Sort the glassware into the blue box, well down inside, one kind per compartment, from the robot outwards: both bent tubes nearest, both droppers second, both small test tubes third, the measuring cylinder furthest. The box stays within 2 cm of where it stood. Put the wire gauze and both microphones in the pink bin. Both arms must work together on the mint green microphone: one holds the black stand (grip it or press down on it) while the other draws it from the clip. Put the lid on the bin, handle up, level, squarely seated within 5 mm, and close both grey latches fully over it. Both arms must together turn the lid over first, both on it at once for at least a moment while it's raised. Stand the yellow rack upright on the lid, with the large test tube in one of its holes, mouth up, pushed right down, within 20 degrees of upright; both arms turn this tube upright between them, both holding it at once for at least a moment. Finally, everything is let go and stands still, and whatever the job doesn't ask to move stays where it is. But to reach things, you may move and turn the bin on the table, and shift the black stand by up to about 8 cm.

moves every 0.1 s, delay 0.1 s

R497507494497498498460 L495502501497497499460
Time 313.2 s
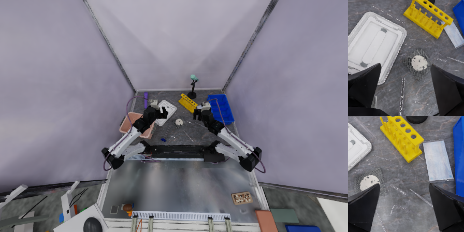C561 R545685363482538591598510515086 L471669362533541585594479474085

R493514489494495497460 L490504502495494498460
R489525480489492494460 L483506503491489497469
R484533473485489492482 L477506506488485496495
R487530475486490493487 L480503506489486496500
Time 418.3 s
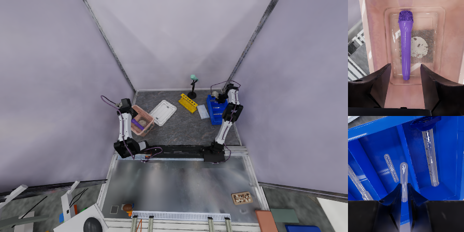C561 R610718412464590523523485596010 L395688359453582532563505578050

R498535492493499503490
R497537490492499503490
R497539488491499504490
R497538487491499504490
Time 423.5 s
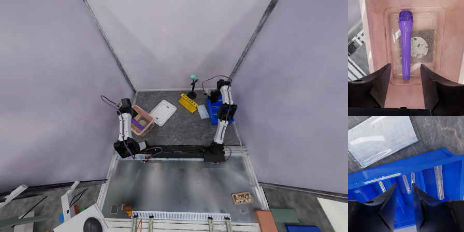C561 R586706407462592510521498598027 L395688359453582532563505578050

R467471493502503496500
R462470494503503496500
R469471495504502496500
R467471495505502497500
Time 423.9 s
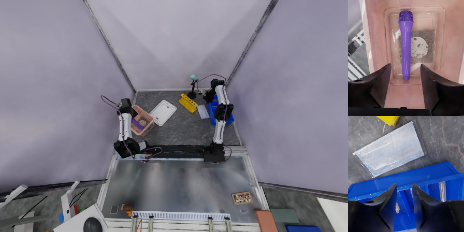C561 R574705404463593505521502598027 L395688359453582532563505578050

R467471496507503497500
R462471496507504497500
R469474497508503497500
R466477499509502498500
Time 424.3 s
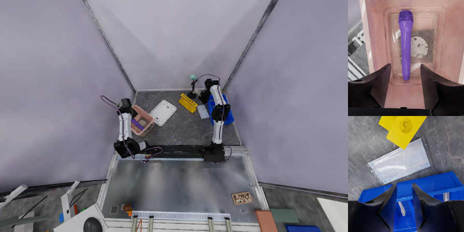C561 R563703402465594503521504598027 L395688359453582532563505578050

R467480500510503498500
R461479501511503498500
R468477504511503499500
R465482504511503499500
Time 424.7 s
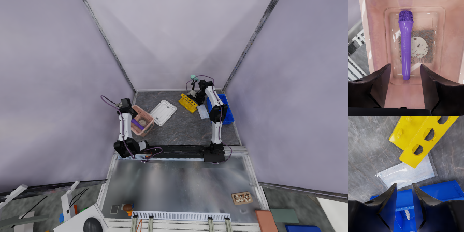C561 R552704399467594503521504598027 L395688359453582532563505578050

R467488504510504499500
R463493503510504499500
R469489505510503500500
R469493506509502500500
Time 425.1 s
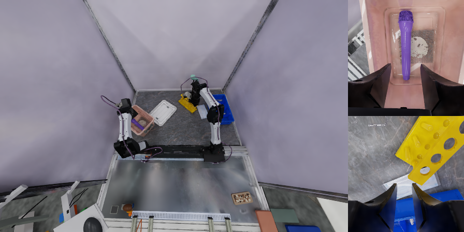C561 R541707397468595504522504598027 L395688359453582532563505578050

R472499508508503499500
R470508507506503498500
R475509507505502498500
R472517506503502498500
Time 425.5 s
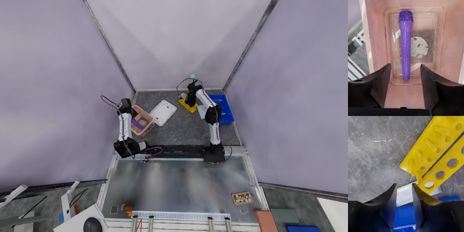C561 R533708396469595506522501598027 L395688359453582532563505578050

R472523506501503497500
R469527506501503497500
R474519507502502498500
R472513509504502499500
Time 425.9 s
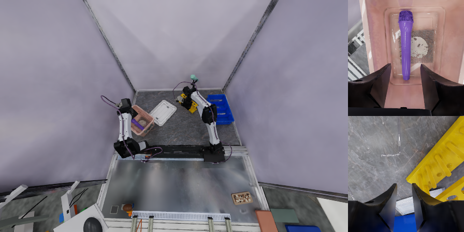C561 R525719393472596500523507597027 L395688359453582532563505578050

R474505513506502500500
R473504515507502500500
R476502513507502500500
R480503511506501500500
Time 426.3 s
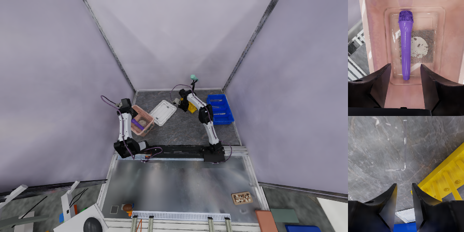C561 R519725392474597497523509597027 L395688359453582532563505578050

R483500512507501501500
R485498515507501501500
R485498515508501501500
R485498514507501501500
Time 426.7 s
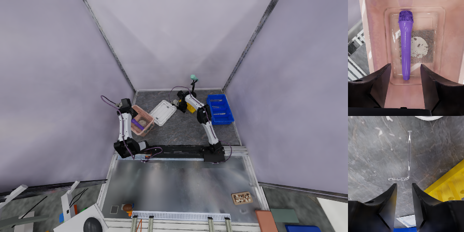C561 R517729392475597496524510597027 L395688359453582532563505578050

R487495512507501501500
R489495513507501501500
R490495514508500501500
R491497514508500502500
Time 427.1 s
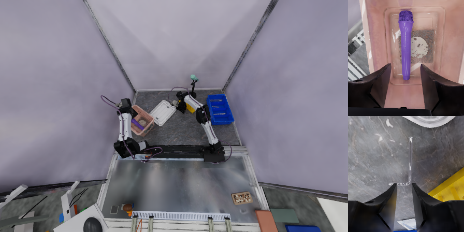C561 R515731391476597495524511596027 L395688359453582532563505578050

R491496514508500502500
R492496512507500501500
R494496509506500500500
R494495508506500500500
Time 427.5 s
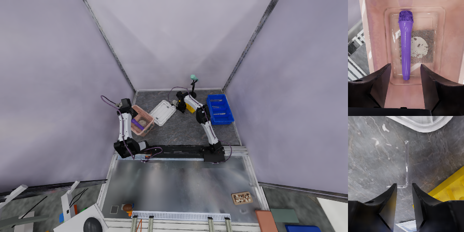C561 R514732393475597497524509597027 L395688359453582532563505578050

R494495508506500500500
R494495508505500500500
R495495507505500500500
R497495505503500500500
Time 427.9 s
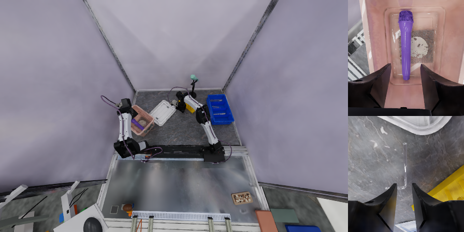C561 R514732394475597499524507597027 L395688359453582532563505578050

R498495505
R499496504
R499496504
R498496503
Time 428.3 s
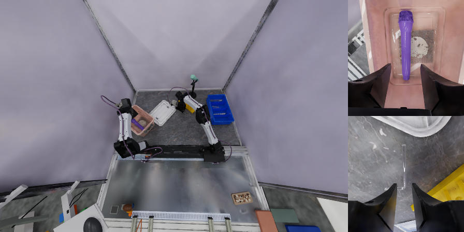C561 R513731394476597501524505597027 L395688359453582532563505578050

R499497502
hold
hold
hold
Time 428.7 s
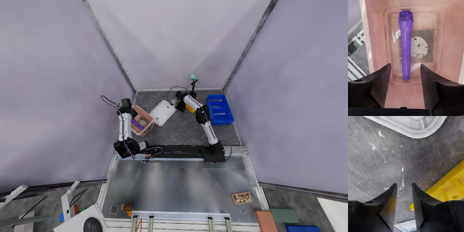C561 R513730395475597502524504597027 L395688359453582532563505578050

hold
R501509498500499500500
R500517497
R501522497
R501523497
R499518500
R499515501
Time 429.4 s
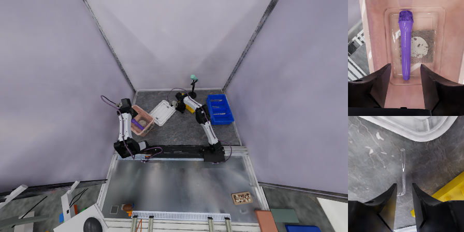C561 R513736395475597502524505597027 L395688359453582532563505578050

R500514499
R501514497
R502512496498498499473
R502510496498498499473
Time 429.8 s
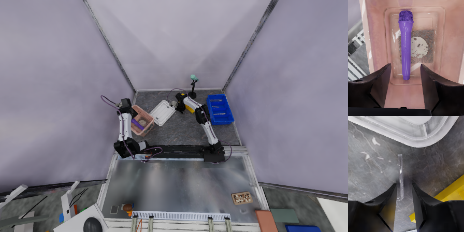C561 R512737396474597503524503597022 L395688359453582532563505578050

R502510495498498499482
R502510495
R502510495
R502510495
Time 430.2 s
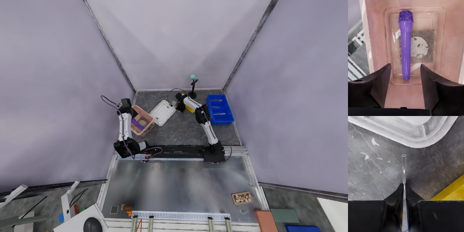C561 R512737396474597504524503597005 L395688359453582532563505578050

R503501495
R503493495
R502493495
R502493495
R502493496
R502493496
R502493496
R501493496
R501493496
R500493498
R499494501
R497494504
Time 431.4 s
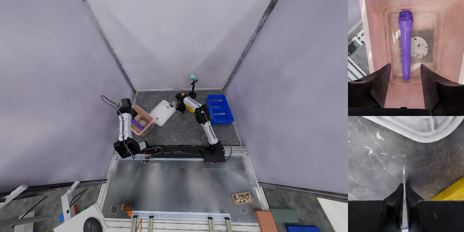C561 R514737394476597500523506597005 L395688359453582532563505578050

R496495505503500502496
R496495505503500502496
R496496504502500502496
R497496503
R497497503
R498497503
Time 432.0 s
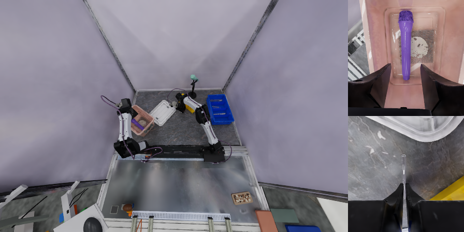C561 R513736394476597500523506597005 L395688359453582532563505578050

R499498502
R499498502
R499498502
R499498502
R500498501
hold
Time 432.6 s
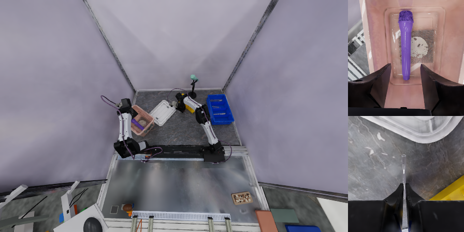C561 R513736394475597501523505597005 L395688359453582532563505578050

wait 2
R501487500
R501475500
R514459496501500500496
R528450490501499499496
R548450483501499498496
R562452479501498497496
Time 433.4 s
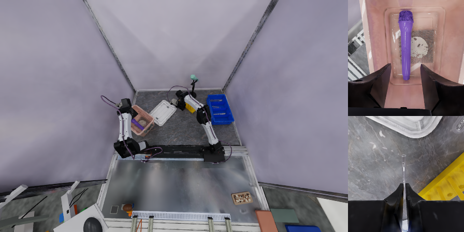C561 R514725396472596505521501598005 L395688359453582532563505578050

R570460478501498497496
R570467479500498496496
R561480479499497496496
R554489480499496496496
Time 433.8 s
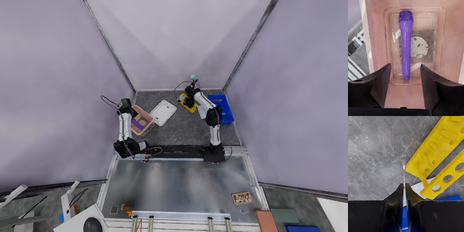C561 R533708392473596511522495597005 L395688359453582532563505578050

R550497479498496497496
R535502483497496497496
R534504485498496498496
R537507485498497498496
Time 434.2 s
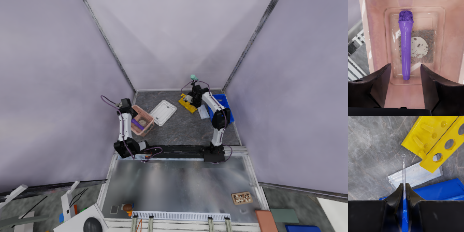C561 R547703388474596513520492598005 L395688359453582532563505578050

R545511481498497498496
R536508487
R536506490
R535507490500497499496
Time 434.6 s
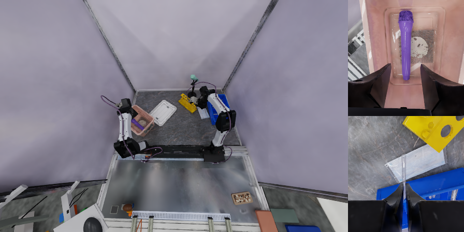C561 R559703385475596513519492598005 L395688359453582532563505578050

R540511485499496499496
R533510486499497499496
R535508488500497499496
R534509488500496500496
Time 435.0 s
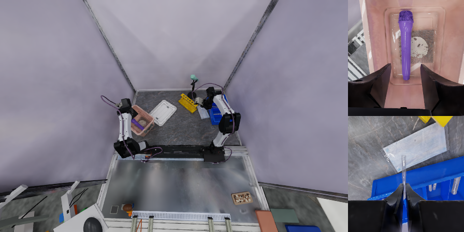C561 R571703382475596515518489598005 L395688359453582532563505578050

R540511485499496500496
R533511486498497500496
R533510486499497500496
R533511485499496500496
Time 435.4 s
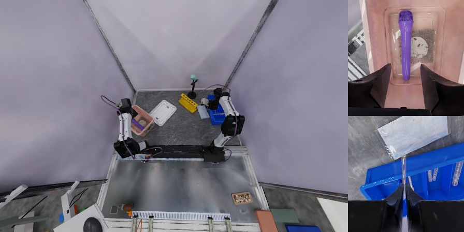C561 R582702380475595518517486598005 L395688359453582532563505578050

R538512483499495500496
R531511485498497500496
R531510485498496500496
R531511484498495501496
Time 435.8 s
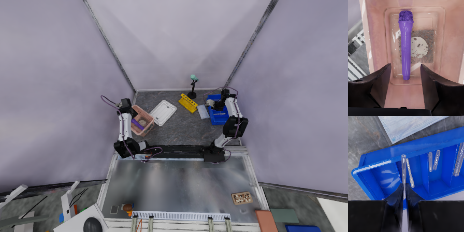C561 R594702378476595520516483597005 L395688359453582532563505578050

R537512481498495501496
R529512482497497502496
R526517481497496502496
R524522482496495502496
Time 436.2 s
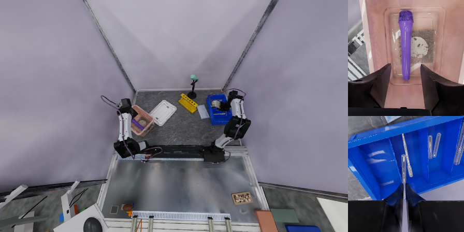C561 R606702376477594524514479597005 L395688359453582532563505578050

R520523482496496503496
R517534485496498503496
R507547489496497503496
R499556493496497503496
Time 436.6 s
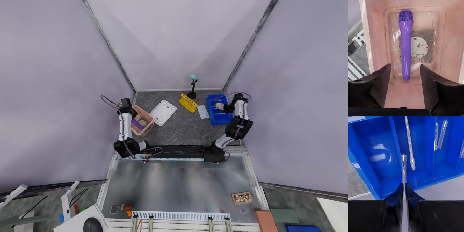C561 R613705373477594524512479597005 L395688359453582532563505578050

R499554495496498503496
R499548498497499503496
R500537499497500503496
R498534497496500503496
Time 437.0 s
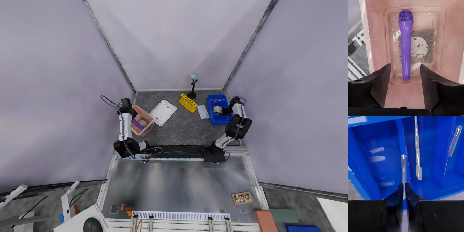C561 R613716372476594523509479597005 L395688359453582532563505578050

R498532495496501503496
R496534492495501504496
R496535490494501504496
R496532490494501504496
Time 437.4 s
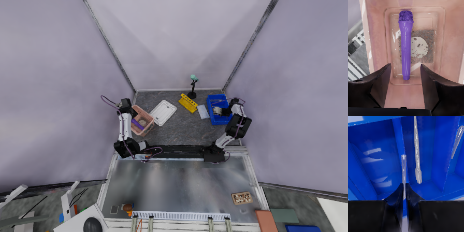C561 R614720374477594525509477597005 L395688359453582532563505578050

R496528490494501504496
R496528489494501504496
R495528489494501504496
R495531489494501504496
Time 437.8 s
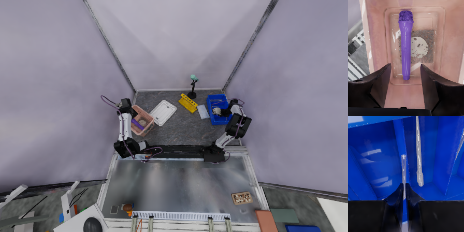C561 R614723374477594525509477597005 L395688359453582532563505578050

R495528490494501504496
R496525489494501504496
R496522489494501504496
R496521489494501504496
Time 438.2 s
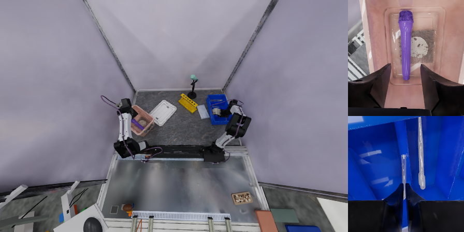C561 R614725374477594525509477597005 L395688359453582532563505578050

R495521489494501504496
R495521489494501504496
R495519490494501504496
R497511492496501503496
R499504496
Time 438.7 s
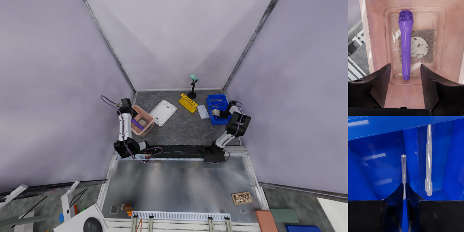C561 R613729372474594521510481598005 L395688359453582532563505578050

R499500497
R499500498
R499499498
hold
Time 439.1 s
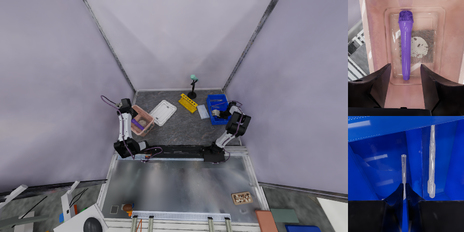C561 R613730371473594520510482598005 L395688359453582532563505578050

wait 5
R500499500500500499514
R500498500500500499507
R500498500500500499506
R501498500
R501498500
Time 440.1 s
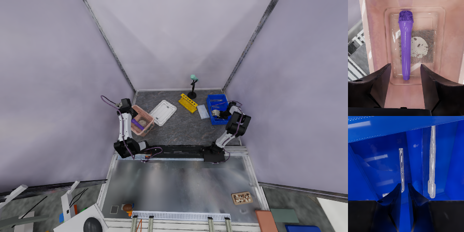C561 R613730371473594520510482598012 L395688359453582532563505578050

R501498500
R501498500
R502487500
R501477500
R501457499
R502438502
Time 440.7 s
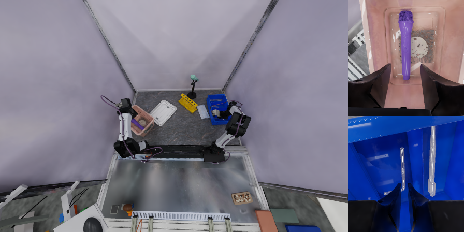C561 R612728371473594520510482598012 L395688359453582532563505578050

R491432498500501500516
R477437489497501501516
R461463479493502502512
R452482477491502502500
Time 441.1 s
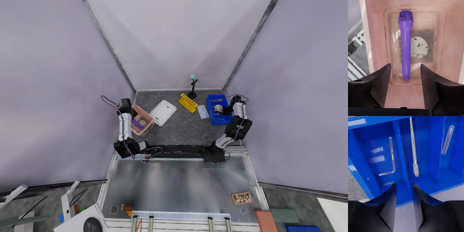C561 R610709372475594524511478597027 L395688359453582532563505578050

R453495478491503501500
R469503482492504501500
R471506482492505501500
R470506484493506500500
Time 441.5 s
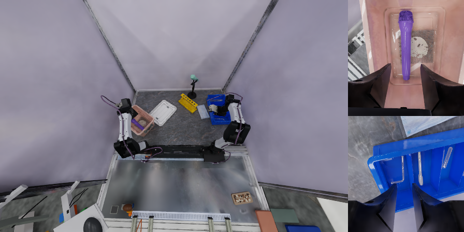C561 R596704367473594520511483598027 L395688359453582532563505578050

R461505482493505500500
R470503487495504499500
R473502487496505499500
R472503486495506499500
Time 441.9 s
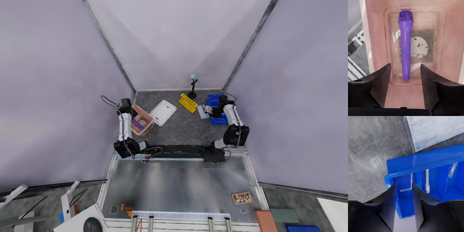C561 R585705363473595516512487598027 L395688359453582532563505578050

R462505484494505499500
R471503489495504499500
R473504488495505499500
R472505487495506499500
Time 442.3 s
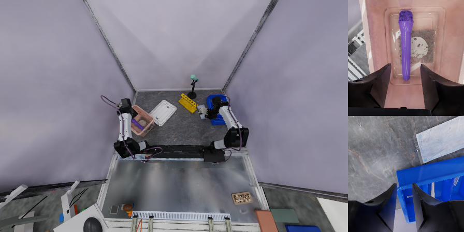C561 R574705359472595513513490599027 L395688359453582532563505578050

R464505484495506498500
R471504488496504499500
R475510490496506498500
R476518490496507498500
